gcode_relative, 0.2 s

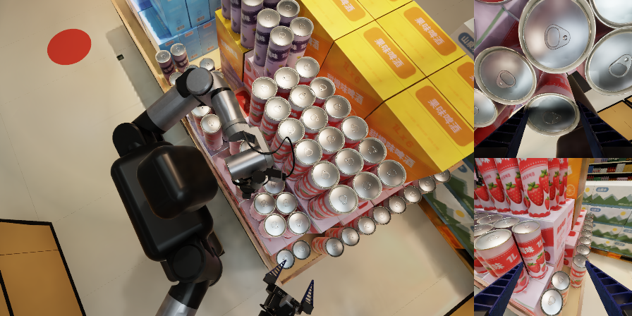R 245 -401 226, 88 40 -24, 42 -91 0, 103. L 257 -54 211, 5 -3 -100, -56 -83 0, 77. Camera 132 -195 1145, 14 25 -96, 87 -50 0

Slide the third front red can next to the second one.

T1 G91 G1 X0.8 Y8.0 Z6.9 A-2.1 B4.3 C-0.1 S103.4
T2 G91 G1 X-4.9 Y9.5 Z0.8 A0.1 B-0.4 C-0.6 S65.6
